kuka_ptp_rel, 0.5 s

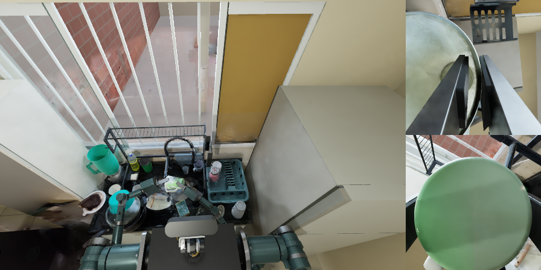R joints -103 98 56 -101 68 19 -17, 417 94 468, 65 76 2, 35 -27 -90, 74. L joints -83 -88 90 -115 -94 69 -12, 435 182 492, 31 -94 14, -11 11 99, 8. Camera -73 -21 1544, 65 -4 -76, -6 -100 1

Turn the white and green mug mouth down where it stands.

R: PTP_REL {A1 -0.12, A2 -0.97, A3 -0.29, A4 -0.31, A5 1.23, A6 -0.48, A7 -0.55}
R: GRIP(32.6)
L: PTP_REL {A1 -0.17, A2 0.29, A3 -0.53, A4 0.38, A5 -0.81, A6 0.33, A7 -0.06}
L: GRIP(35.3)
